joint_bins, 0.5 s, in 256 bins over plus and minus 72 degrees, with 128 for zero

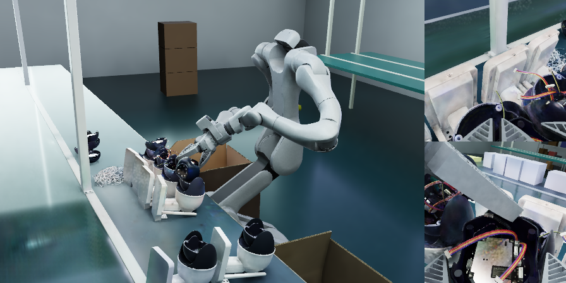R joints -116 -12 -14 -130 -15 -20 25, 460 17 145, 75 58 -32, 65 -74 18, 95. L joints 80 56 27 -142 -74 44 38, 507 47 187, 72 -40 -56, -49 -87 -1, 5. Camera 974 1677 875, -33 -88 -34, -94 35 0

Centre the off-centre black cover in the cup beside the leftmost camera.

128 128 128 128 128 128 128 187 128 128 128 128 128 128 128 46
